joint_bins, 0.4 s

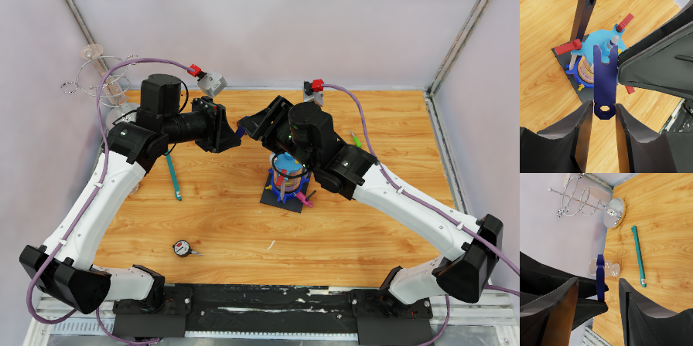R joints 51 82 80 -13 16 58, 309 43 357, 80 54 -26, 15 -59 -79, 38. L joints -23 75 84 -40 31 -3, 296 86 332, 48 -76 -44, -71 -63 32, 18. Camera -163 7 962, 50 3 -86, 2 -100 -2

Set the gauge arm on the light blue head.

123 90 103 93 132 100 107 122 144 146 86 113 168 0
